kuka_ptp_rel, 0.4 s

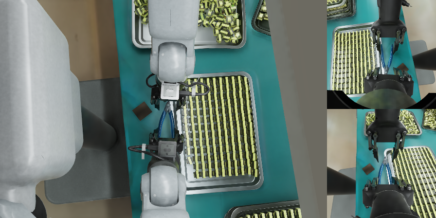R joints 36 39 -114 126 65 -19 3, 274 -53 85, 7 49 -87, 99 -14 0, 49. L joints 132 77 -65 -116 -81 25 2, 285 9 103, -4 -25 -97, -99 15 0, 51. Camera 255 -144 1098, 2 15 -99, 99 -11 0

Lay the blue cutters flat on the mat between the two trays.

R: GRIP(24.7)
L: PTP_REL {A1 2.97, A2 0.95, A3 -0.34, A4 1.96, A5 0.57, A6 0.36, A7 -0.90}
L: GRIP(52.1)
